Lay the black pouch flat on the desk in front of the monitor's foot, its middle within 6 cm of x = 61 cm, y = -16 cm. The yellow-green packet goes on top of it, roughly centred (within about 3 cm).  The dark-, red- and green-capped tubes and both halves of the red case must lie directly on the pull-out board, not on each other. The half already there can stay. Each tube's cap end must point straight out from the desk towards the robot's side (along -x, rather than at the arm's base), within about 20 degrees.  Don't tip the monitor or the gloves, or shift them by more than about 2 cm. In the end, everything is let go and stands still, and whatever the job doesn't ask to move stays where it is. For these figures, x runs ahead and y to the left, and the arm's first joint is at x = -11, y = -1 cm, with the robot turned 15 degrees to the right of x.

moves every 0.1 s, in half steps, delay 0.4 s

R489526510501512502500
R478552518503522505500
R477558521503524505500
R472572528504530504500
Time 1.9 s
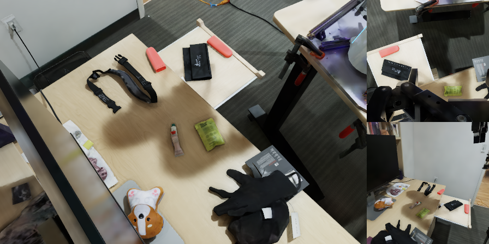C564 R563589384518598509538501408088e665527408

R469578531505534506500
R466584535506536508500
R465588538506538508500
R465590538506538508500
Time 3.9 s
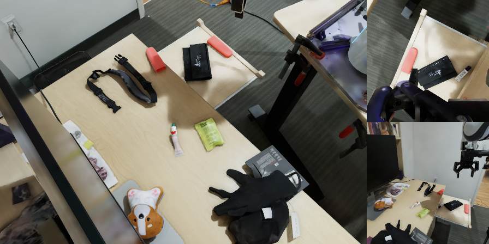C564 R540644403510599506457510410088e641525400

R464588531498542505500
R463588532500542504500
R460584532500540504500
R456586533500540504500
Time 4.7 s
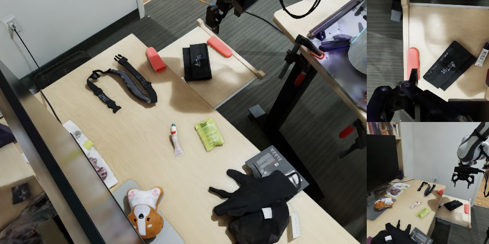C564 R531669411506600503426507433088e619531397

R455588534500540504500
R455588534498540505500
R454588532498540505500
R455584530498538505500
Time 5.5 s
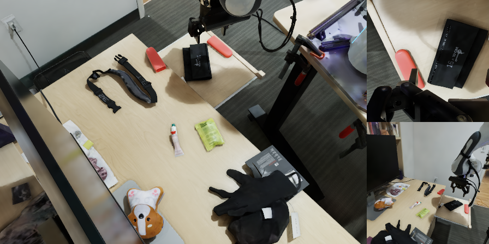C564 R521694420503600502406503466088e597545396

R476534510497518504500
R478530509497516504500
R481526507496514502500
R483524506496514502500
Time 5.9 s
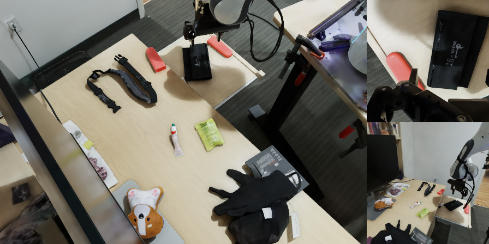C564 R517703423502600502403502478088e590552396

R485522505496512502500
R485520505497512504500
R487518505497512504500
R489514501497510504500
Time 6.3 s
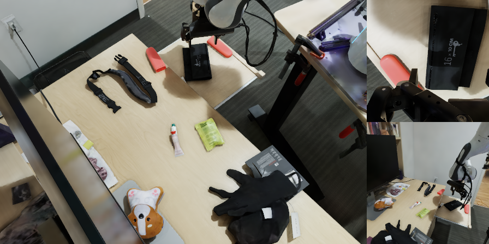C564 R515707425501600502401502484088e587555397

R491510500496506502500
R493504499496504502500
R493502499
R495500498
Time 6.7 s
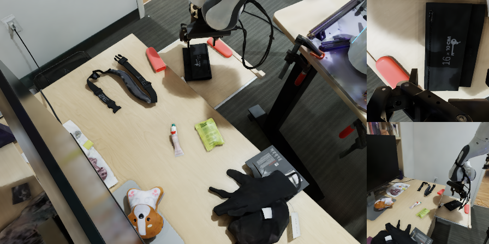C564 R514709426501600501401501488088e585558397

R496502500
R497502499
hold
hold
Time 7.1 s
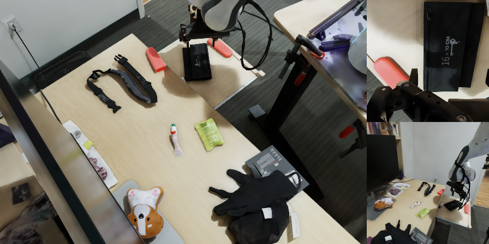C564 R513710426501600501401501489088e584558397

hold
hold
hold
hold
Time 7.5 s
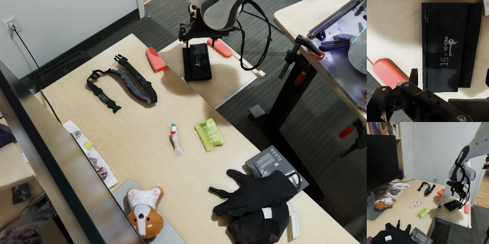C564 R513710426500600500400500490088e584559398

hold
R504528496
R509552491
R512568489500500500500
R510558493
R504552498
R498540501
R496534502
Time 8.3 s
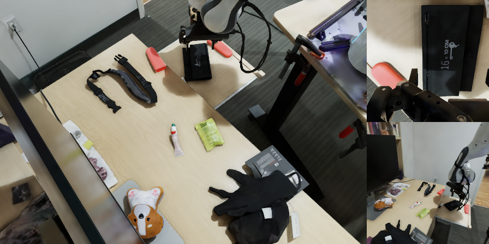C564 R514714424500600500400500491088e583560398

R496530502
R496526502
R496524502
R496522502
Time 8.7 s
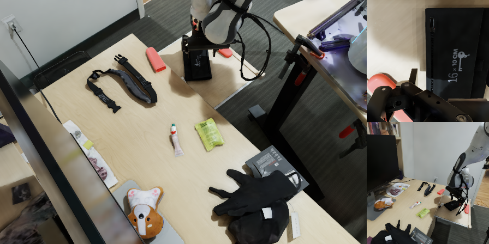C564 R515722424500600500400500491088e580566398

R498520501
R498520501
R498514501
R498510501
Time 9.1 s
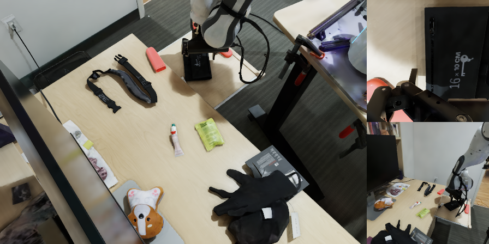C564 R515726424500600500400500491088e578569399

R498504501
hold
hold
hold
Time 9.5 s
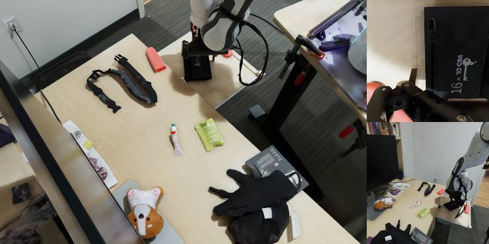C564 R515729424500600500400500491088e577571399

hold
hold
R501500502500500500460
R500498500500502500460
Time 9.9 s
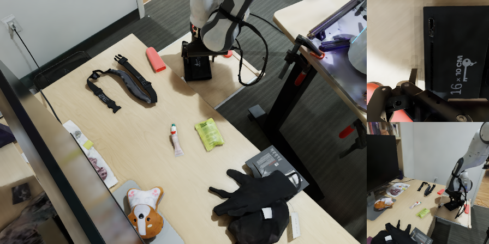C564 R515729424500600500400500491088e577571399

R500498500500502500460
R500498500500500500460
R502500499500500500460
R502500499502500499460
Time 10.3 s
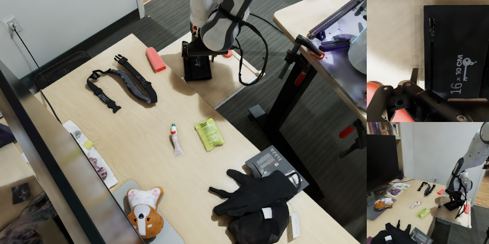C564 R515729424500600500400500491080e577571400

R502500499502500499460
hold
hold
hold
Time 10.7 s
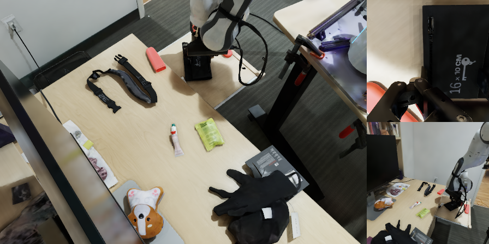C564 R515729424500600500400500491064e577571400

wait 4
R502500504
R502500504
R502500504
hold
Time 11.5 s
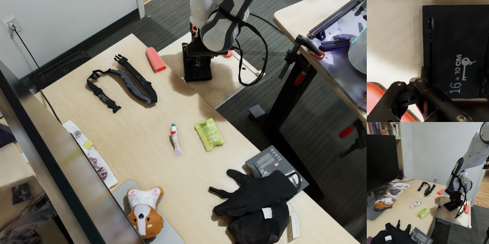C564 R514729423500600500400500490064e576571399

hold
R504478503
R506456504
R509408504
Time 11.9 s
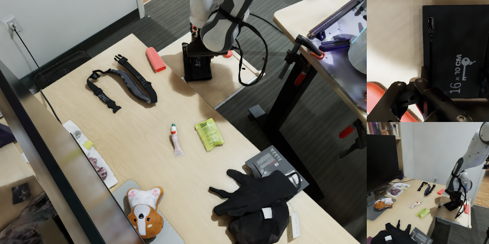C564 R515729424500600501400500491064e577571399

R515362503
R519332479
R522362473
R527362452495498498490
R526400433495496498490
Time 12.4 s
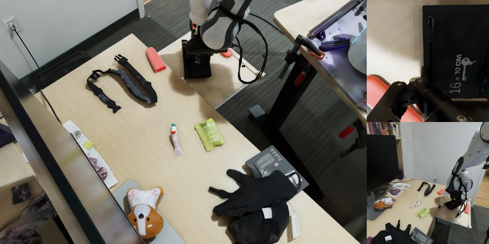C564 R514725426499600502400500491064e578569398

R523426417496496497490
R518444403496494497490
R516462425
R511474425
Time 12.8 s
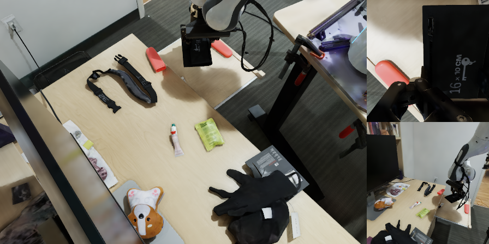C564 R513706423499600501400499491064e587556395

R507480425
R505482417
R504484428499496498490
R502484425
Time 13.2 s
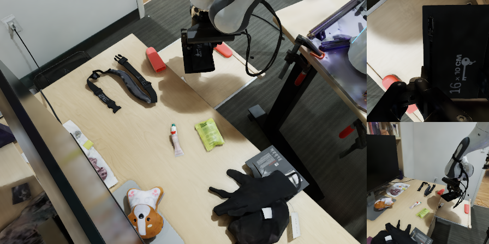C564 R514699410499600500401499489064e592550390

R499482422
R496482412
R494482427
R492484421499496498490
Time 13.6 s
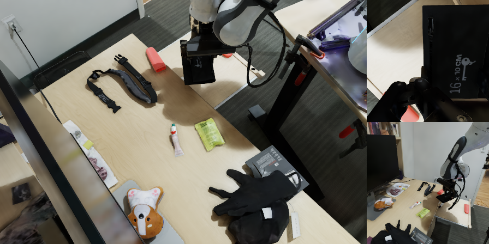C564 R514699398500600500401500488064e593550385

R491484420
R489486412
R489490425
R488492423499496498490
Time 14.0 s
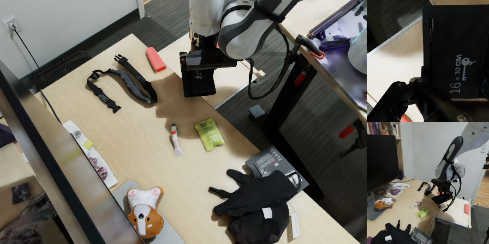C564 R514699386500600501401500487064e594550380

R486496420
R484498412
R484500425
R484502420499496498490
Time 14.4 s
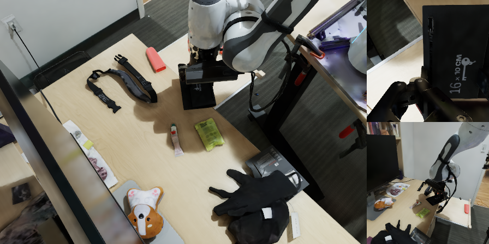C564 R513697374499600500401500486064e596550376

R483502417
R483502408
R483500423499496498490
R484502420
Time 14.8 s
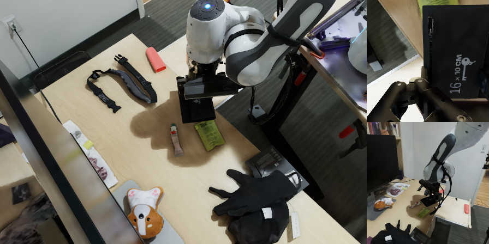C564 R512697362499600500401499485064e597551372

R483502417
R483500408501496497490
R483500423
R483502419
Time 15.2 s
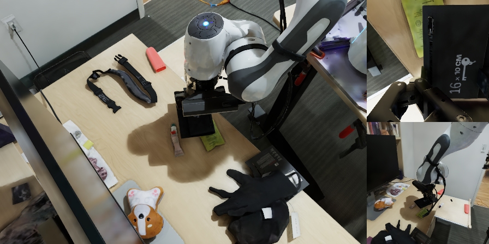C564 R511697350499600500401499484064e597553367

R483502417
R482502406499496498490
R483502421
R483504419
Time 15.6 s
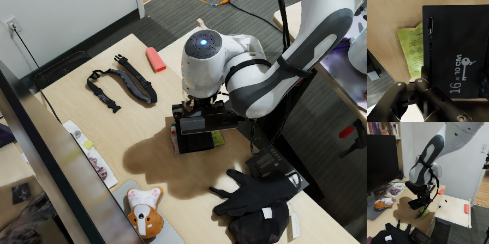C564 R510696338500600500401500483064e597556363

R483504417502496499490
R482504406
R484502420
R483512417
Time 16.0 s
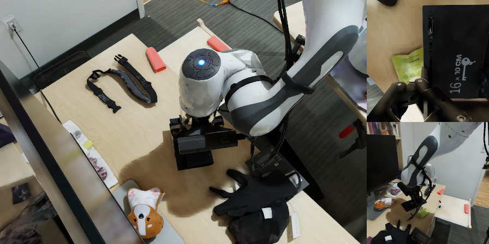C564 R509696326499600500402499482064e597559359

R483518417501496497490
R481524413
R482522424
R483536444
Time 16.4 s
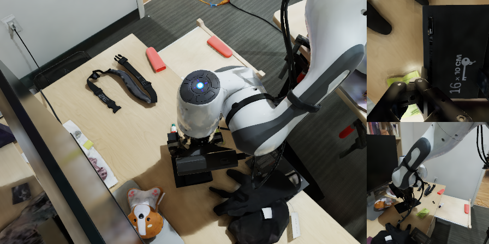C564 R508697314499600500402499481064e597564354

R485544463
R486546476499498498490
R488542481
R489534483
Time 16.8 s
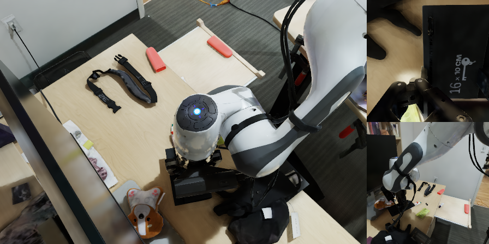C564 R507699303499600500402500479064e596570350

R491526482
R491522482
R491520482
R491520482
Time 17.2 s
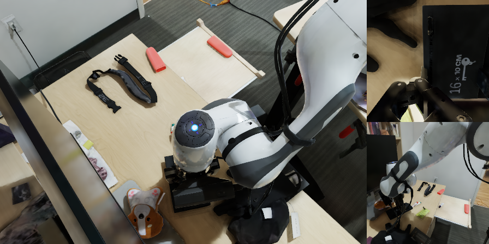C564 R507706300500600502402500479064e594576348

R491520482496498500490
R489514483
R490510485
R489504488
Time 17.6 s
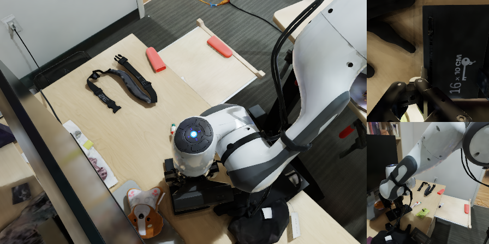C564 R506709299500600502402500478064e593579347

R492502488
R492500488
R492500488
R493502490
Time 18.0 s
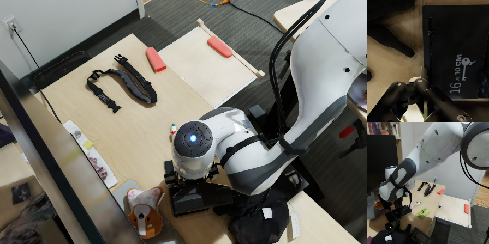C564 R506711299500600502402500478064e593581346

R493502495
R496502500
hold
hold
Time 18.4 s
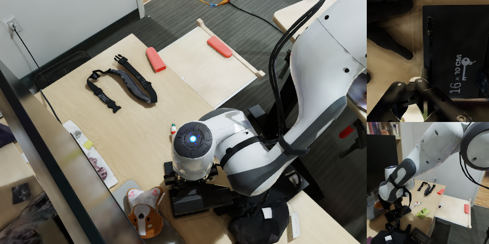C564 R506711298500600501402500478064e593581346

hold
hold
hold
R501500502500500500524
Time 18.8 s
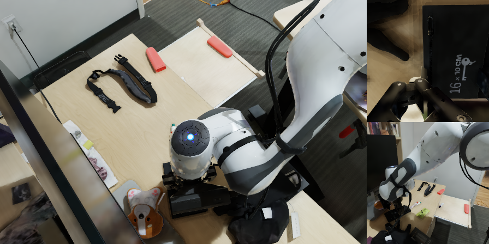C564 R505711297500600500402500479064e592582347

R501500502500500500524
R501500502500500500524
R501500502500500500517
R501500502500500500507
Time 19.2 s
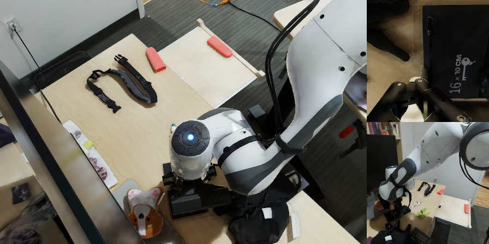C564 R505711297500600500403500478064e592582347

hold
hold
hold
hold
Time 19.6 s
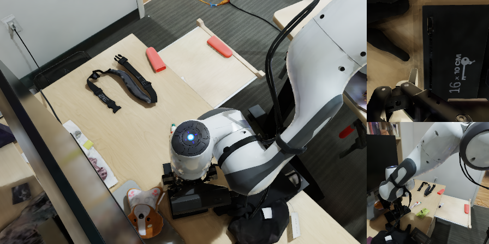C564 R505711297500600500403500478088e592581347

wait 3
R501478502
R501456502
R514430536502492499500
R529410571502484499500
R545420598501482497500
R555436609501484497500
R561454611501486497500
R553470583501490497500
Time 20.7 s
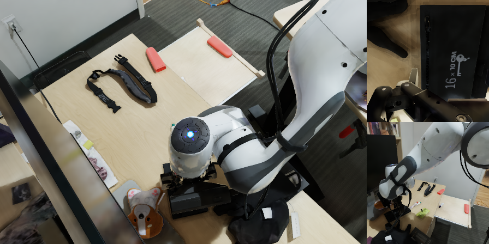C564 R504708298499600500403499475087e592579348

R553476578501490497500
R551478579499490498500
R550478585500488500500
R542478573500492500500
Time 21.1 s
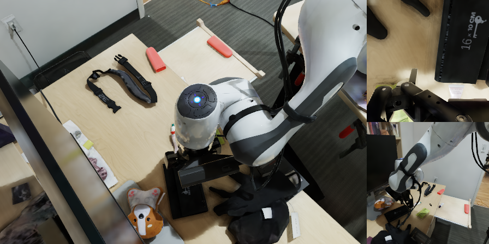C564 R508700312499600500405499468087e595567354

R538476566500492500500
R534476554500492500500
R532478549500494500500
R526478543500494500500
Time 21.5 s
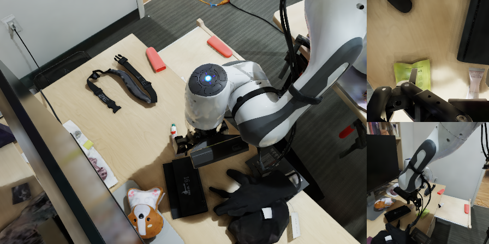C564 R513700323500600500407500463087e597560358

R522480538
R518480531
R516482528500498500500
R513482525500496500500
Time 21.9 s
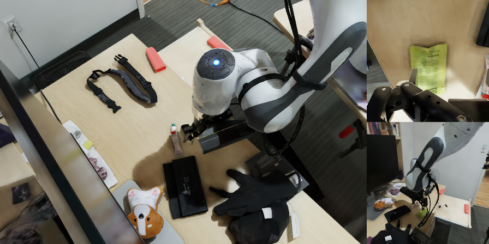C564 R517699331500600501409500459087e598556361

R513482525
R510482524
R510482520
R507482514
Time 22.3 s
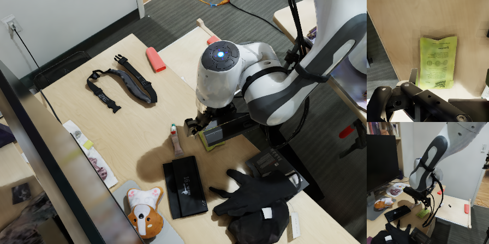C564 R519698335500600501409500458087e599553363

R505484509
R504484507
R503484505
R503486505
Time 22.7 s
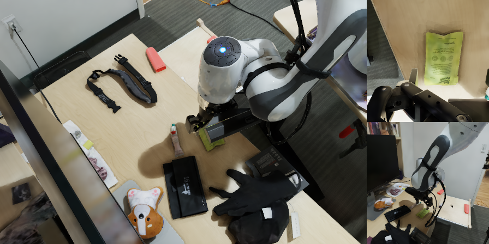C564 R520698337500600501410501456087e600552364

R503490505
R502494504
hold
hold
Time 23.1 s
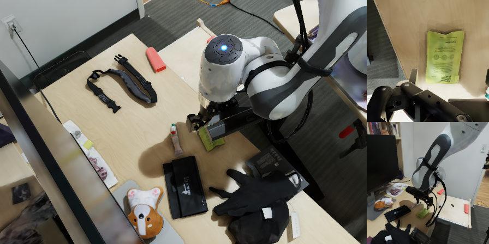C564 R520697338500600501410500456087e600551365

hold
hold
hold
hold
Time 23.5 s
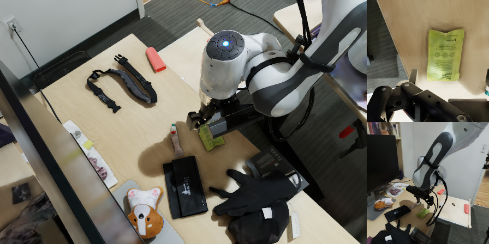C564 R521696339500600500410500456087e601550365

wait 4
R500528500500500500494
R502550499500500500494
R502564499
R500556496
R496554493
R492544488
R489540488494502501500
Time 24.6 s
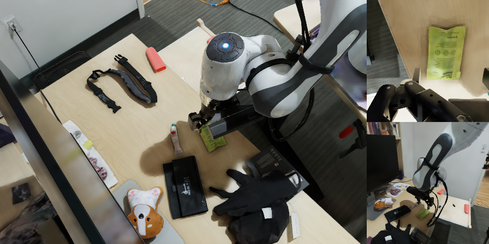C564 R521698339500600501410501456081e600551365

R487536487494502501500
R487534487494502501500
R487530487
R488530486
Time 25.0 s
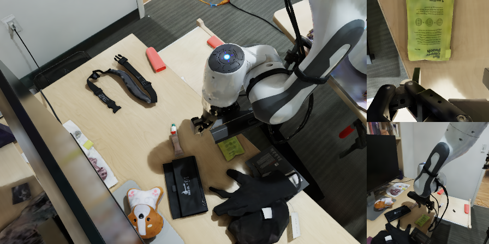C564 R523705340500600503410502456081e598555363

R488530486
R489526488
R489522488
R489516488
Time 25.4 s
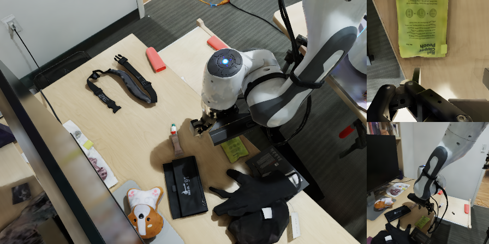C564 R523709340501600502410502456081e596557362

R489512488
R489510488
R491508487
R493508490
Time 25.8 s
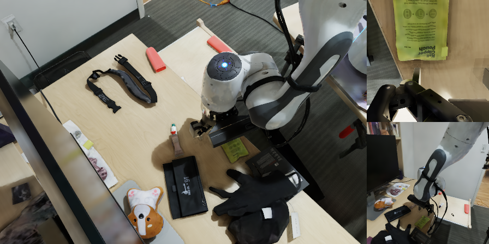C564 R522711340501600503410502456081e595559362

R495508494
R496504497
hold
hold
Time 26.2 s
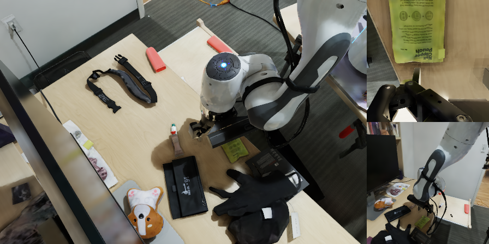C564 R522712339500600501410501457081e594560362

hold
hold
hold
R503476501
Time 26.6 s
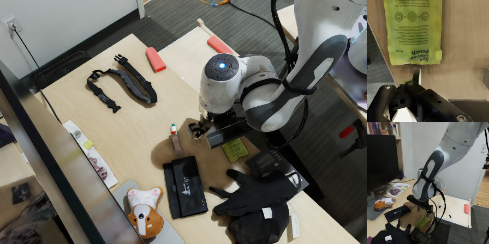C564 R521713339500600500410500456081e594560362

R503454501
R529424487500498500500
R559398479502494499500
R580406477503492496500
R588426483504494496500
R580450493505496497500
R565468505507498496500
